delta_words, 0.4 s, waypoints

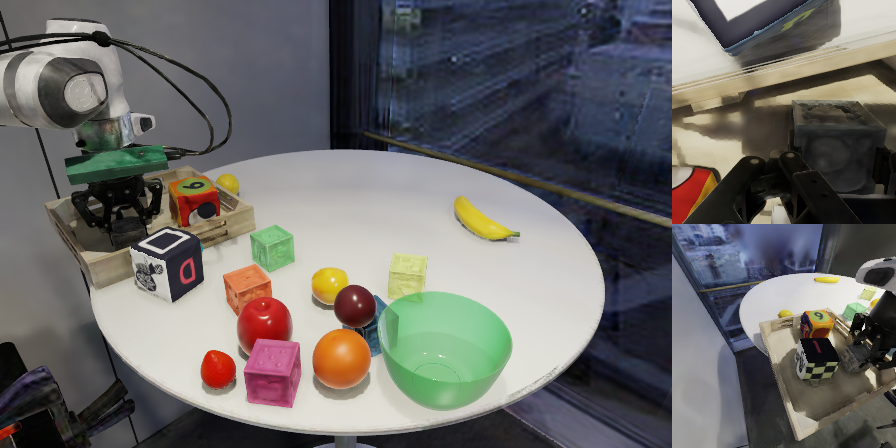R -361 406 695, -1 100 0, -89 -1 -45, 48. Camera 448, 0 48 88, 100 0 0

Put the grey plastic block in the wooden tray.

R right 2 down 2 away 4 tipaway 0 close 40
